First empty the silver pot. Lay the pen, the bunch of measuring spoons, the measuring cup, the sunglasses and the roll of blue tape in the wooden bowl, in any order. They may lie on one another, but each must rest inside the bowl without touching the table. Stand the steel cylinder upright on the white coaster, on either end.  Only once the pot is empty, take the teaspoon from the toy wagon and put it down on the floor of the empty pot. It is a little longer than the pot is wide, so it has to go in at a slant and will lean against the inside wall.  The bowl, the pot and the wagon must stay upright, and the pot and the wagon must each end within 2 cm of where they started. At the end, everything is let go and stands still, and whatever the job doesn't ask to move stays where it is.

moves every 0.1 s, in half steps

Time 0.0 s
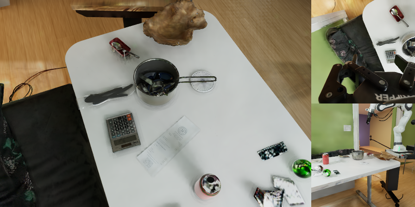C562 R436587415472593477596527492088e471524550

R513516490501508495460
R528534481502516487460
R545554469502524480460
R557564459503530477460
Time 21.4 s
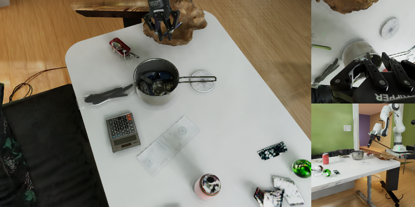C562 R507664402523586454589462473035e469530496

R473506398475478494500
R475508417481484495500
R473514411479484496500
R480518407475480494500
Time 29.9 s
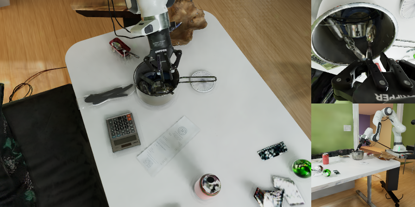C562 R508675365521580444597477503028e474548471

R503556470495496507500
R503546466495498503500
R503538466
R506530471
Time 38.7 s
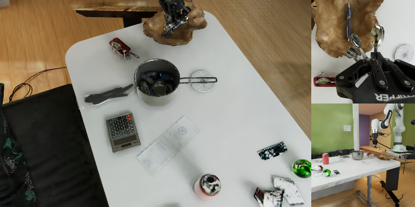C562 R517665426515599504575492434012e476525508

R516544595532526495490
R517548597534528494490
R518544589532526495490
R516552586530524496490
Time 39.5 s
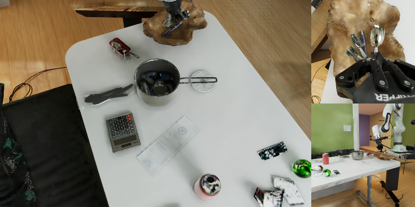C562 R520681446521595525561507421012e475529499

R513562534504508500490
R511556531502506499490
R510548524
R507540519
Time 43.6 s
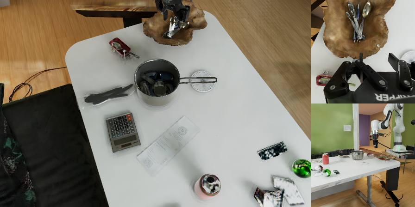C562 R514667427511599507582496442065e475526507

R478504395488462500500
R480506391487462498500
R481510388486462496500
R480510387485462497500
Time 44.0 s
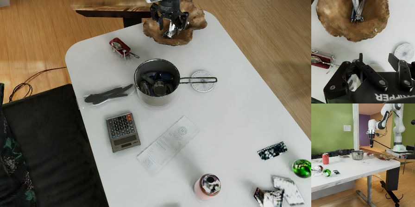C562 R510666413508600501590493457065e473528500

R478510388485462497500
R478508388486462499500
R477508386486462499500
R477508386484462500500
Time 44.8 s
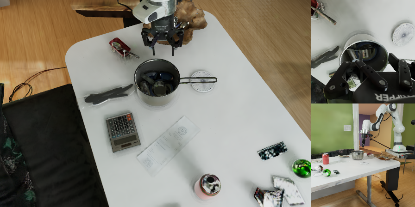C562 R504665384507599485599491490065e469535486

R475542394484464500500
R481546412488470500500
R486558432493478500500
R489560446497486499500
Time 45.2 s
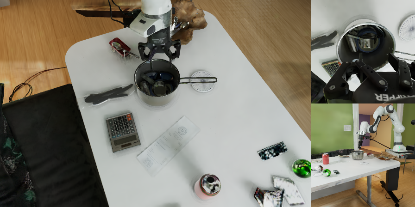C562 R502670374509598480600491502065e466541478

R492558458499490498500
R493552465499492498500
R492544467499494498500
R493536472
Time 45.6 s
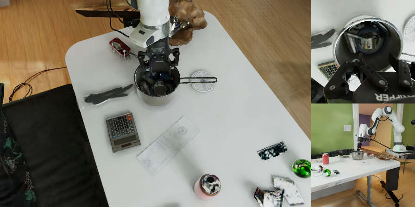C562 R502676372510597480600491503065e465545474

R492530475e508526474
R491528477e507524477
R493528481
R496530481
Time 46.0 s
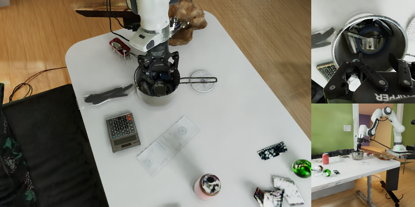C562 R501680370509597479600491504065e466547472

R494528482
R494522482
R494516485
R494512485
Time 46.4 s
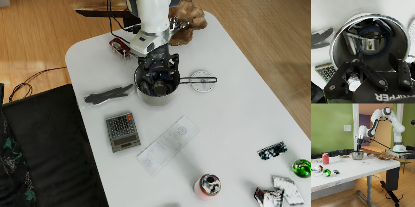C562 R502681370510597479600491503065e467549471

R493510488
R493510488
R494510490
R498508492
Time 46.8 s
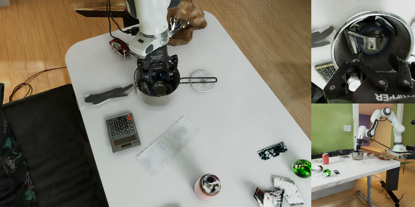C562 R501682369510597479599491505065e466549470

R500506496
hold
hold
hold
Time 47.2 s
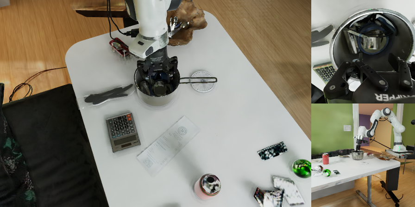C562 R501683368511597479599490506065e467551469

R499496503
R499498503
R499498503
R499498503
R499498503
R499498503
R499498503
R499498503
R499498503
R499498503
R499498503
R499498503
R499498503
R498498504
R500520500
R502542499501502502500
R504554495
R507562491
R510560485
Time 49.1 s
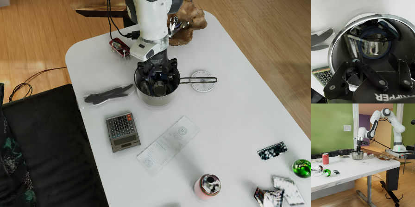C562 R501688369509598481599492506065e468552467

R510556478
R508552474
R507548473
R506538475
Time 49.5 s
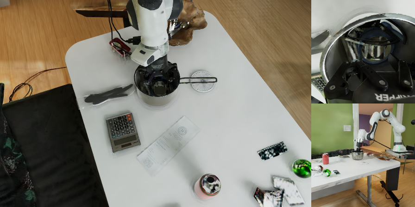C562 R501694368510598481599491506065e469556465

R506528478
R505520481
R506514483
R504512486
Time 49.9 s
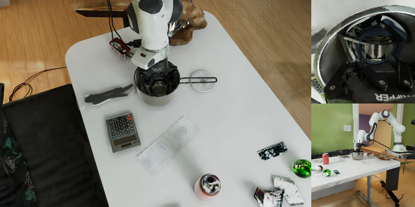C562 R502696367510598480599491505065e469558463

R502510492
R501506495499502498460
R500502500500502500460
R500498500500500500460
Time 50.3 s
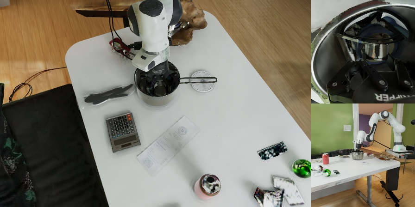C562 R502697366510597480599491504050e469560462

R499496503500500500460
R499496503500500500460
R499496503500500500460
R499496503
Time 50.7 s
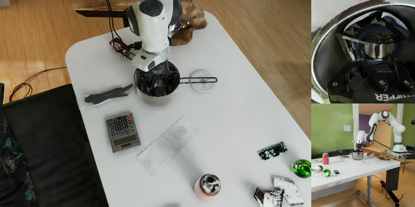C562 R502697365510597480599491504050e469560462

R499496503
R499496503
R499496503
R498486513
R498474520
R499464522
R499454522
R507434517
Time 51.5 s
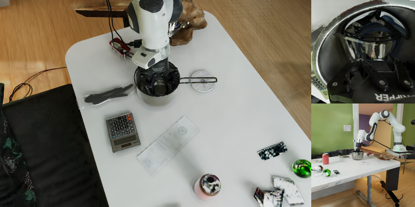C562 R502693365510597478599491505050e469557464

R517418513
R527398510
R531384510507500500490
R527376514509502499490
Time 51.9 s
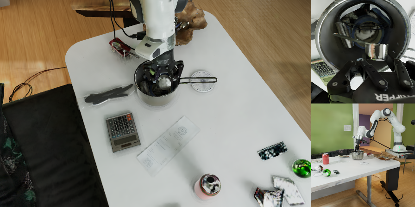C562 R506680363510597476599491505050e470551468

R519376517509502499490
R510402522506502499490
R502428524506500499490
R499462526508500498490
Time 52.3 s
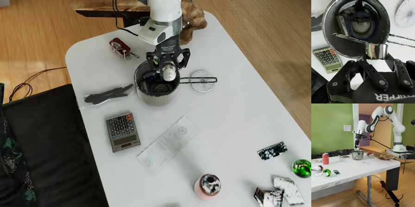C562 R509666363509597476600492504050e470545474

R498486529509500499490
R497496527509498499490
R499500526508498498490
R500498523508498498490
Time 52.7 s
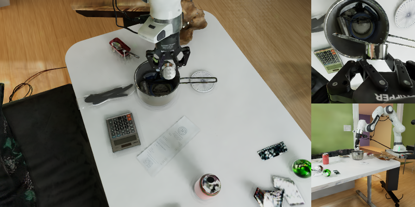C562 R508665364509597477600492504050e470544475

R499496522508498498490
R498494517506498499490
R498492513
R498494508
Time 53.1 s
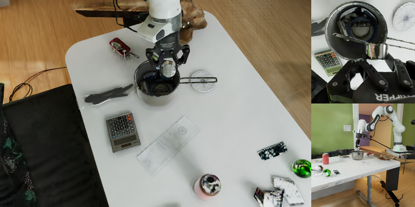C562 R508664366510597480599491504050e469543476

R500498504
hold
hold
hold
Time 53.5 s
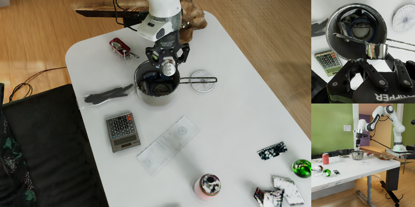C562 R508664367510598480599491504050e469543477

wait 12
R508498521503492498490
R513496546510484497490
R518492575516476495490
R517488597520470495490
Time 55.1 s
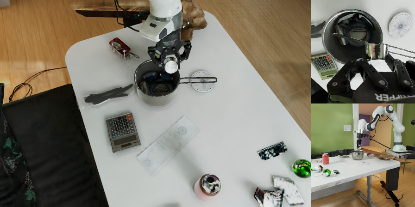C562 R511665371514598485599488511050e468542477

R514480603519470496490
R514478610520468498490
R511480614520468498490
R512482611520468498490
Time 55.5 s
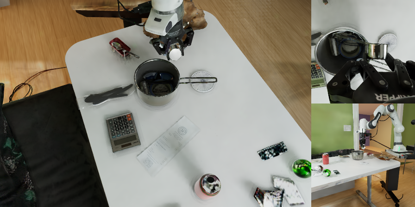C562 R515663385518598498595483525050e467538481

R510488612520468498490
R510494612520468498490
R509496606519468496490
R508502604519468496490
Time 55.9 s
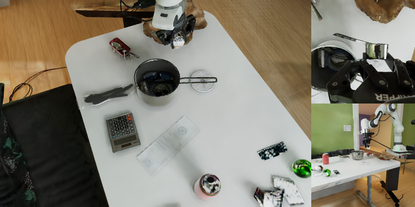C562 R519664399521597512589477538050e467536485

R508506604519468496490
R508508600519470496490
R509512599519470496490
R509514599519468496490
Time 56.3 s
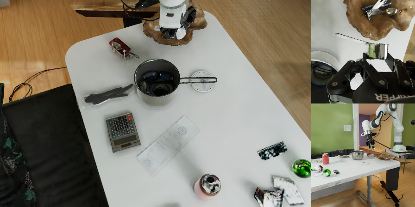C562 R522667413521595525581469549050e467535486

R510514596517468497490
R512516595519468496490
R513518597519468496490
R514518591519470496490
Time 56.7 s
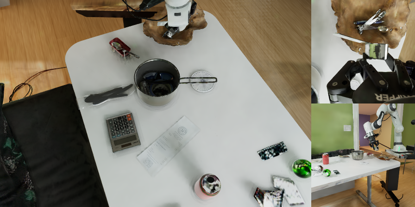C562 R524670428517591537572463559050e467535486

R516530586518472494490
R516542583518472494490
R513544569516476495490
R510556552510484497490
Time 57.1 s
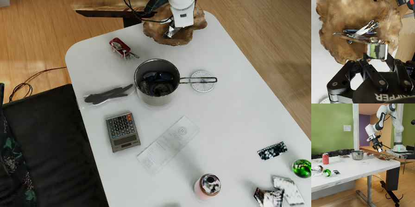C562 R527674439515587546564456563050e467536484

R507562535504490500490
R501564522500494500490
R502560511
R499556503
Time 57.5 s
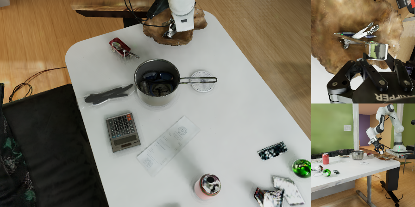C562 R528682445515585551560452563050e466541479

R499548498495498503490
R497542495495498503490
R497538495493498504490
R498530492493500504490e513510490
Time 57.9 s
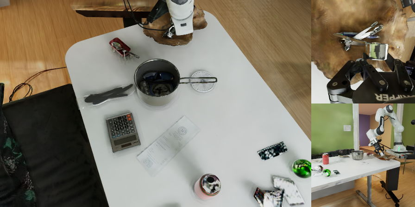C562 R528687446515585551560451564050e466543476

R497528490493500504490
R497526490493500504490
R499526491495500503490
R499526491495500503490
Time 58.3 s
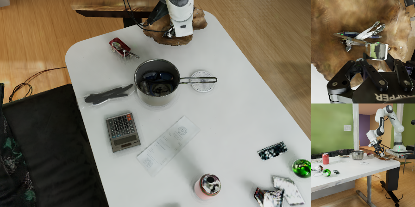C562 R528689446515585551560452564050e467544475

R497522490495500503490
R498518489495498503490
R497514488495498503519
R497512488493498504519
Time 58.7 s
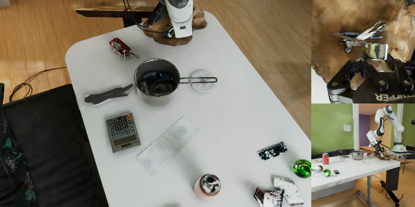C562 R528691446515585551560451563050e467545474

R498510485493498504519
R498510485493498504518
R498508489495500503509
R500506493
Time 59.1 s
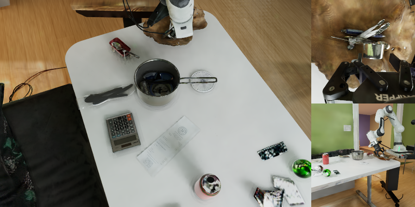C562 R528691445514586549559453566069e467545474

R500504496
hold
hold
hold
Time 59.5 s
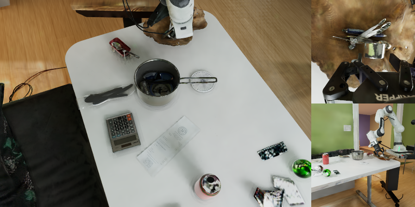C562 R528692445513587548560454565069e467545474

hold
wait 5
R498476497
R498454492
R496420489
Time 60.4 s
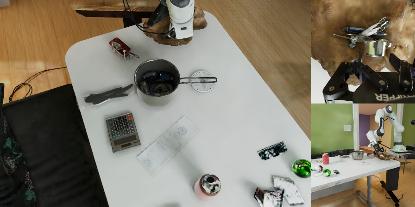C562 R528691443514587548561455565069e467545475

R491390489500496500500
R476368468495486499500
R464360447489476497500
R456386433488470495460
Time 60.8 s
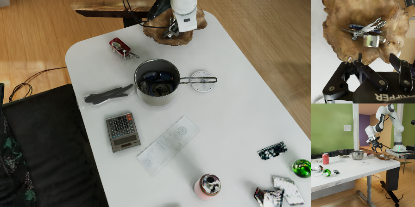C562 R527676435511589544557458570067e467539481

R451416429488470495460
R451446429490470494460
R450468427491470493470
R448482424493470495480
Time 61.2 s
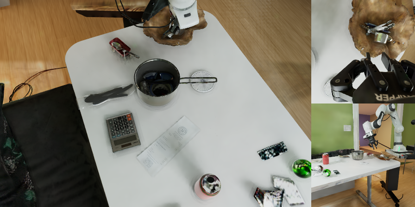C562 R520668423507593537548464580029e467537483

R451488420494470494491
R468494445499478494500
R469496444499478494500
R468498438496476493500
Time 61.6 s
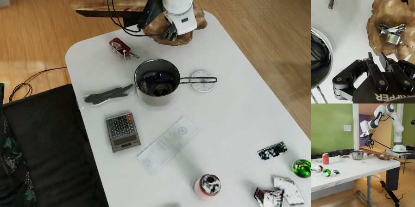C562 R515668412504595532540469586025e465539480

R461496426494472494500
R469494444499478494500
R468494442499478494500
R465496437499476494500
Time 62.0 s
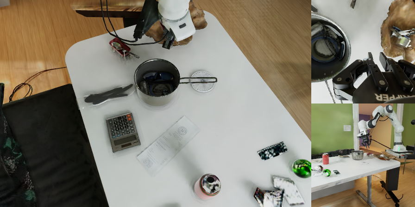C562 R511667401503596528532473591025e464542477

R460496424494472494500
R469496444499478494500
R468498442499478494500
R467498436497476495500
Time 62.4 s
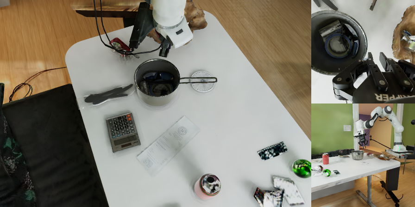C562 R506667391502597523523477595025e462546473

R460498424495472496500
R469498444498478497500
R470518445500478496500
R472536449500478496500
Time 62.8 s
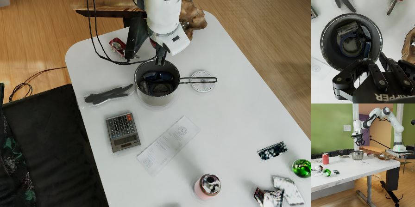C562 R502668381501598518515482597025e461550470

R472544449498478497500
R479554461500484496500
R489554474500488496500
R496550481501490495500
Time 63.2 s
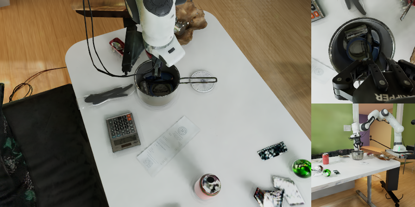C562 R499675376500598518510482598025e460556465

R497542488501492497500
R497534488501492497500
R497526490501492497500
R498522492501494497500
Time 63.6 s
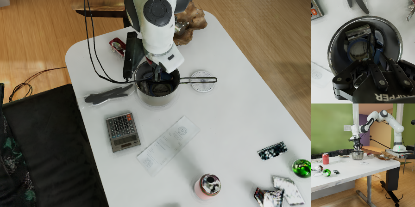C562 R499680375500598519509482598025e460560463

R498520492500494496500
R496520493498494497500
R496520493499494498500
R495516496499492498500
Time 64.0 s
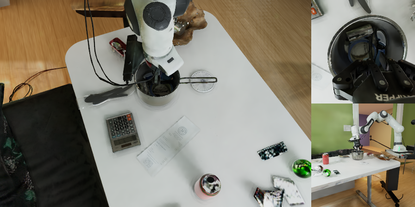C562 R499683375501598518509482598025e459561462

R496510498501494497500
R498504497501494497500
R495502496501494497500
R495500496501494497500
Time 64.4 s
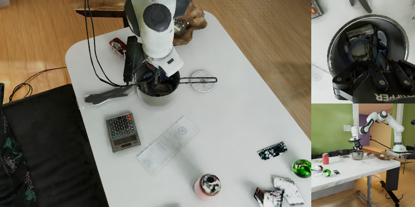C562 R499684374501598518509482598025e460562461

R496502498501494497500
hold
hold
hold
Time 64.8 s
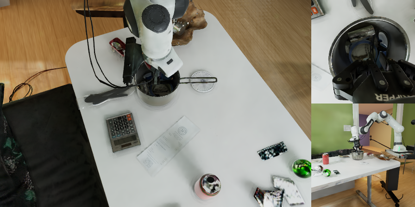C562 R498684374500598518506482598025e459562461

hold
R504498502
R504498502
hold
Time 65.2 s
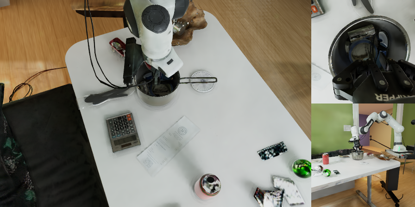C562 R498684374501598518506482598025e459562461

hold
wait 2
R499516503497496502500
R499532503494490501500
R500548504494490501500
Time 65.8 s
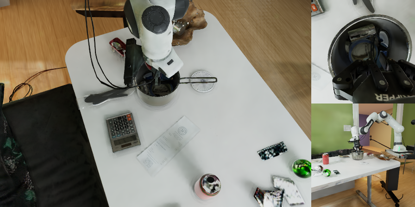C562 R499686374501598518504482598025e460563461

R498560508494492501500
R496558509497496502500
R495552507
R496540505
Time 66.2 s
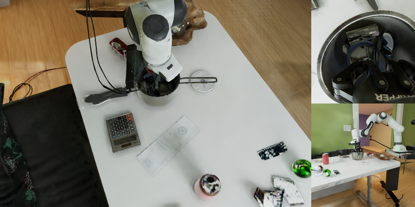C562 R499694375502598518503482598025e460566459

R498534504
R498522501495498503500
R497512499495498503500
R497506499
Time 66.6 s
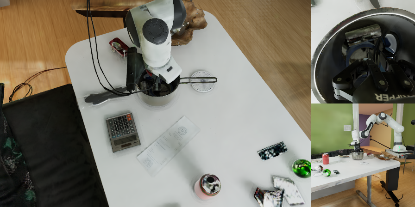C562 R499697376502598517503482598025e460567458

R496504500
R496504500
R496504500
R497504502497500502476
